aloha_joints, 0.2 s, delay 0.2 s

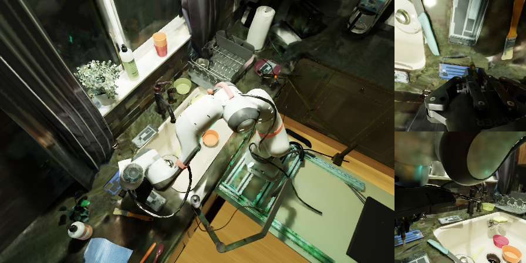R joints 44 29 16 -100 -36 138 68, 589 -413 109, 6 -36 -93, 97 23 -2, 19. Camera 652 64 1182, -41 -32 -85, -62 79 0
[0.771, 0.499, 0.283, -1.753, -0.635, 2.405, 1.189, 0.21]

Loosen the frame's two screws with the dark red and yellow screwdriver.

[0.846, 0.487, 0.226, -1.801, -0.726, 2.444, 1.423, 0.00]
